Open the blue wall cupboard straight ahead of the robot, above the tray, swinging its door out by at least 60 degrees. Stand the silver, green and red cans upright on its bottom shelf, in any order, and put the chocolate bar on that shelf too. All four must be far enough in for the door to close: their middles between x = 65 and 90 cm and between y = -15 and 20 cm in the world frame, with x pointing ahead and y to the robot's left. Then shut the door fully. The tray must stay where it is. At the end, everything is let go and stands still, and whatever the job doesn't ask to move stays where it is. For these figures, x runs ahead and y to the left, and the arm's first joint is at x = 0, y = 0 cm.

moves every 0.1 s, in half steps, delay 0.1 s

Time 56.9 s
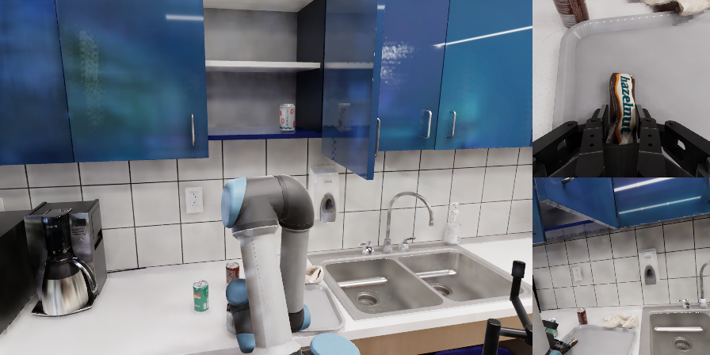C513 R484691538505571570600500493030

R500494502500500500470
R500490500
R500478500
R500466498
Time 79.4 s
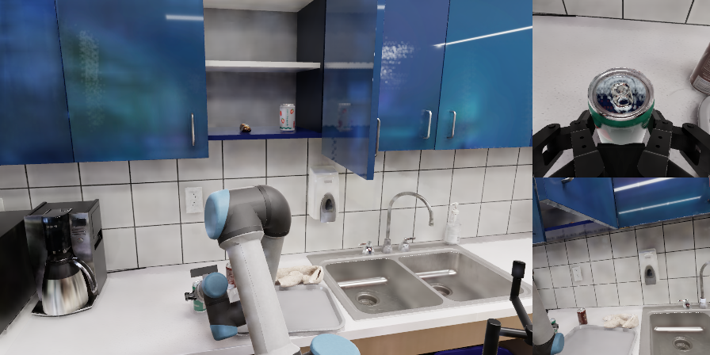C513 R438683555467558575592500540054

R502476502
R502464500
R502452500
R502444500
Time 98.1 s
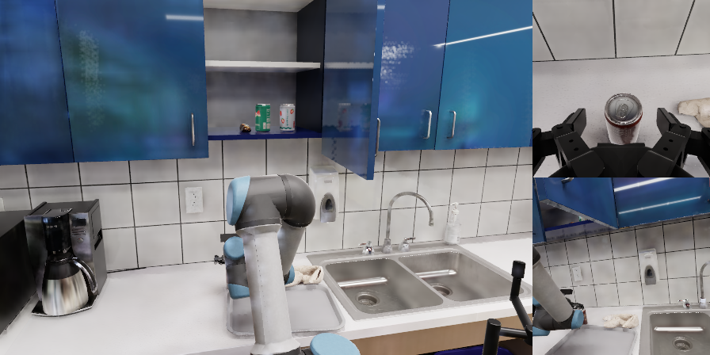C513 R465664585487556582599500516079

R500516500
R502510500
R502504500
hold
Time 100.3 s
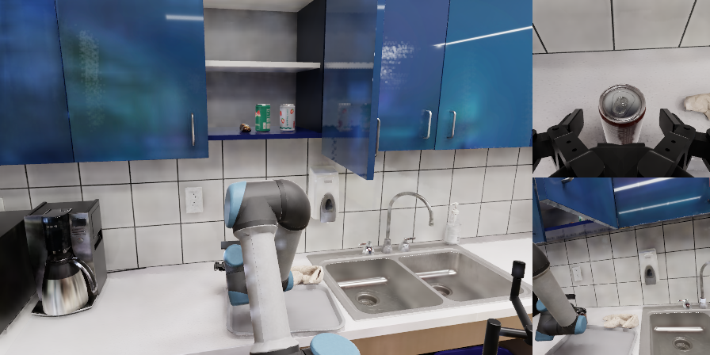C513 R465673589487557581599500515085

R498550522
R498550520
R498542516
R498538514
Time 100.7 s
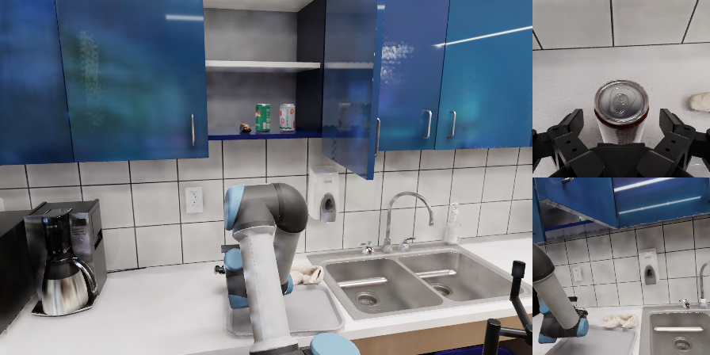C513 R465678592487557581599500515085

R499534512
R499530510
R499526508
R499522506498500500460
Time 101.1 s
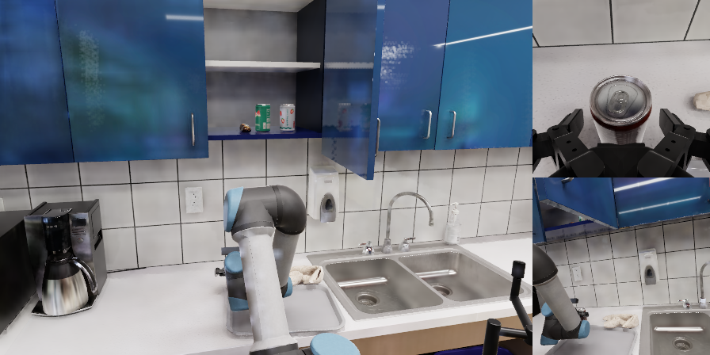C513 R465681593487557581599500515085

R500518504498500500460
R500514502498500500460
R500512502
R500512502498500500460
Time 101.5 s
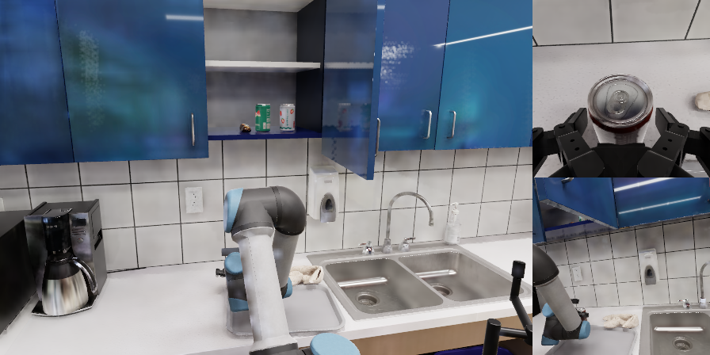C513 R464682594487557581599500515069

R500510502498500500460
R500508502498500500460
R500508500498500500460
R500502500498500500460
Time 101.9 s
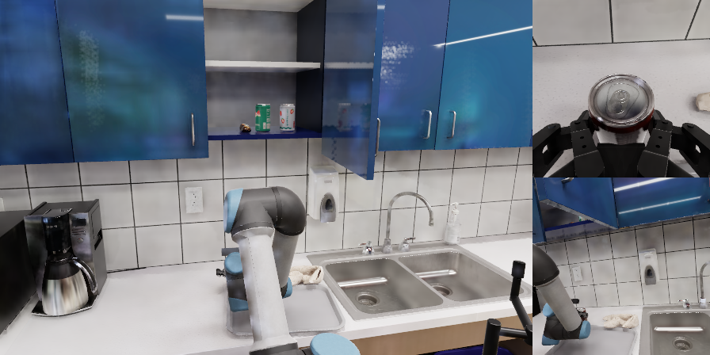C513 R464682595487557581599500515054

R500498498
R500486498
R500474496
R500464496
R501452494
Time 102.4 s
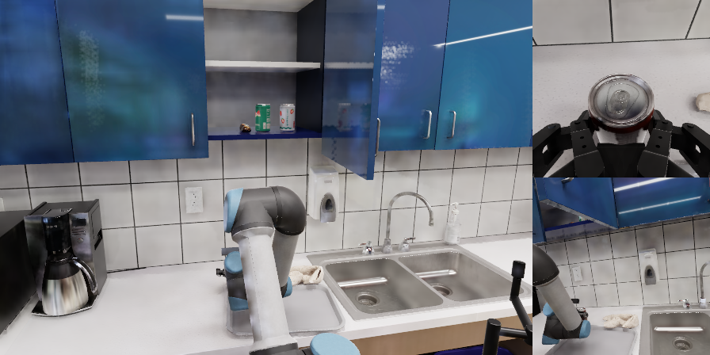C513 R464682595487558581599500515054

R500454496
R500460498
R500466498
R500472500
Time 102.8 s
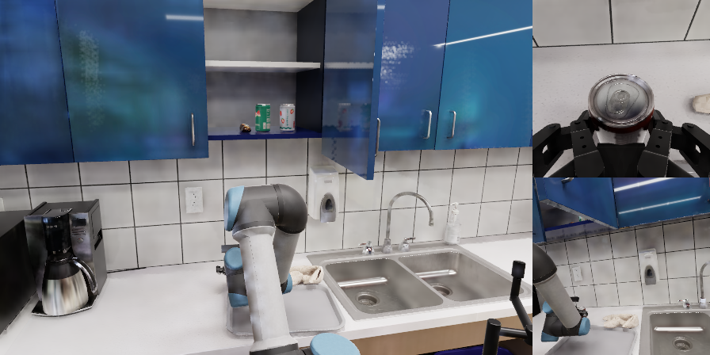C513 R465679594488559580599500515054

R500478500
R500484500
R500492500
hold
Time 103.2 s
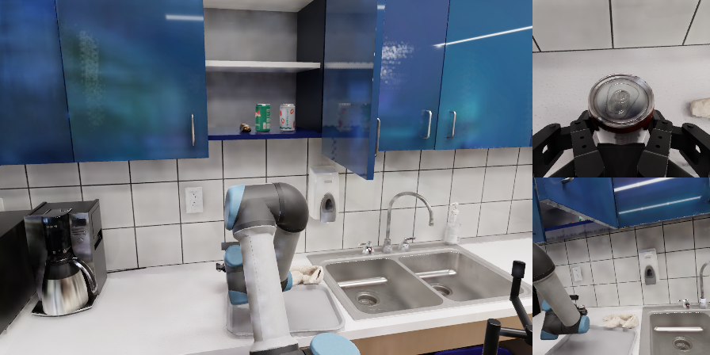C513 R465676594487558581599500515054

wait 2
R500504500
R500504500
R500506500
R500506500
R500506500
R500506500
R500506500
R500500502
R499486506500498498490
R497464512500496498490
R496432520498494498490
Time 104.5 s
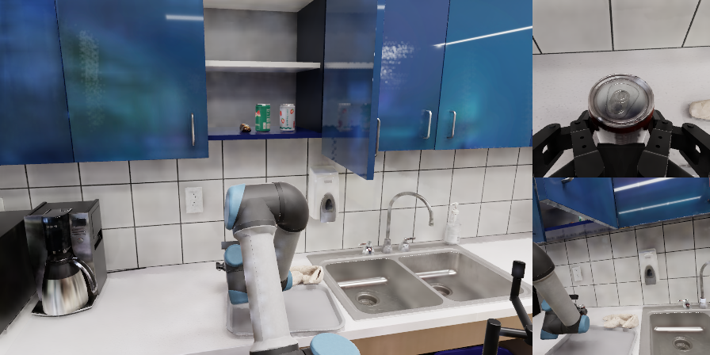C513 R464675594487558581599500515054

R493394525500492500490
R495354528500490500490
R495320526500488500490
R498286520500486500490
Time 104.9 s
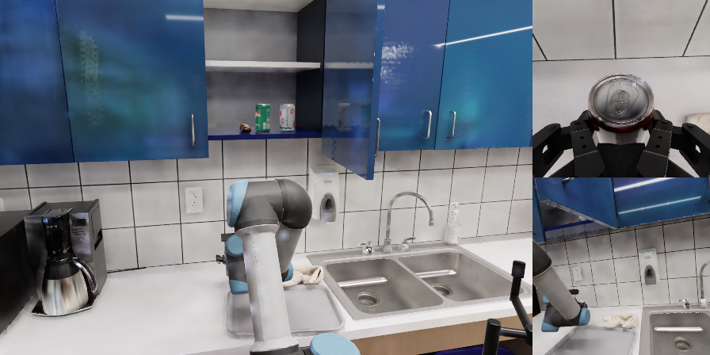C513 R464666597485559580598500518054

R501258508500484500490
R507232493500482500490
R507284487502486500490
R511270469502484500490
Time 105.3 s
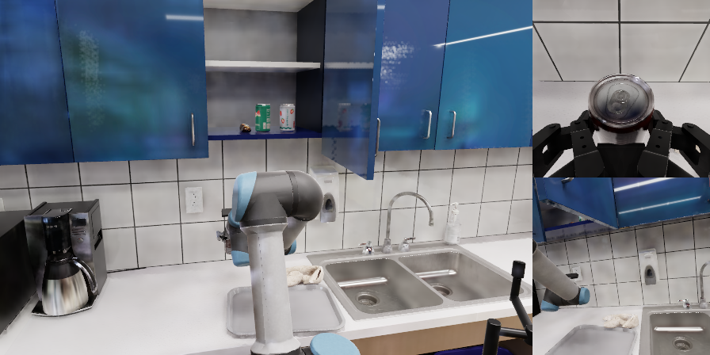C513 R464641599481560578597500524054

R516254447502484500490
R513300453502488500490
R520274430502486500490
R522256404502484500490
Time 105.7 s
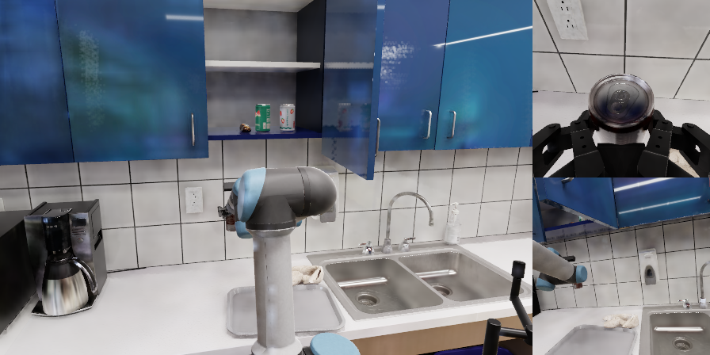C513 R465616595476560576595500530054

R519300418502486500490
R524280390502486500490
R527268360502484500490
R523312382502488500490
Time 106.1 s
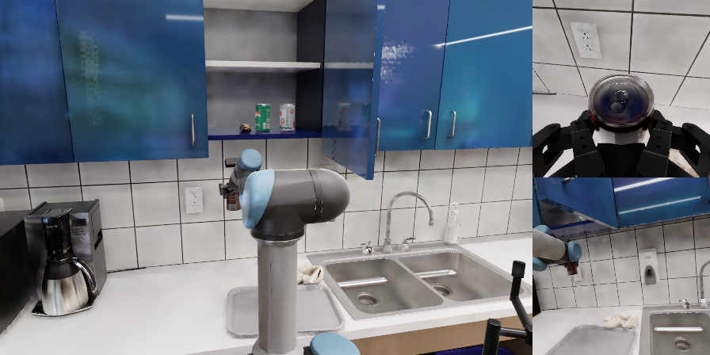C513 R467592585471560575593500536054

R526298352504486500490
R529296326504484502490
R524338356504488502490
R524332330504486502490
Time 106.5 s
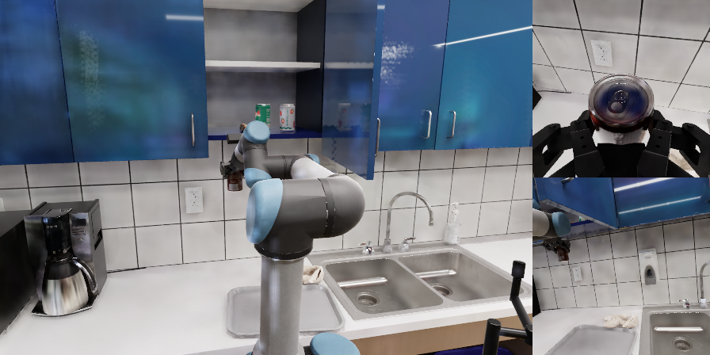C513 R470569569467560573591500541054

R525336310504486500490
R519370343504488500490
R519370325504488500490
R518376315504488500490
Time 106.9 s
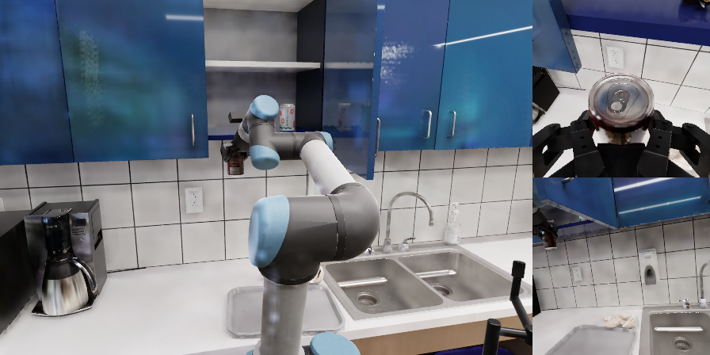C513 R473551550463559571589500546054

R517382305504488500490
R517392303504488500490
R514408316504490502490
R511428344504492502490
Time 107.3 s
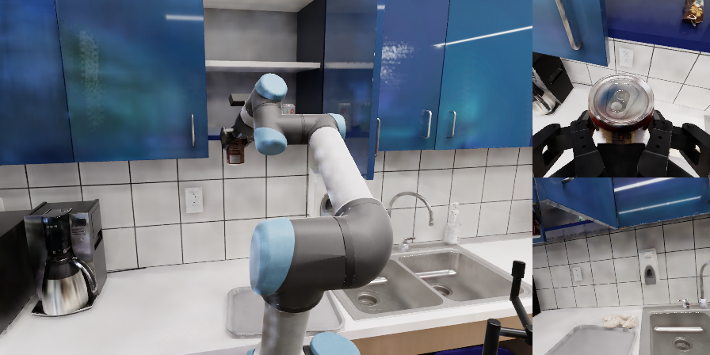C513 R475538529459559570587500550054

R509446382504494502490
R505464420
R503476450
R501484468
